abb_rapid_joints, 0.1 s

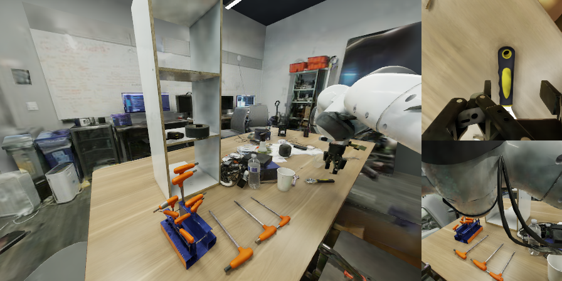R joints -28 69 -53 -71 56 114 -134, 362 -648 85, 0 1 -100, -76 65 1, 61. Camera 159 370 501, 78 -56 -28, -58 -81 -1
MoveAbsJ [-27.6,68.9,-53.4,-71.1,55.9,113.7,-133.8], vmax, fine, tool0;
g_MoveTo 60.7;

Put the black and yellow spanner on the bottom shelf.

MoveAbsJ [-27.4,69.1,-53.3,-71.1,55.8,114.1,-134.2], vmax, fine, tool0;
g_MoveTo 61.5;
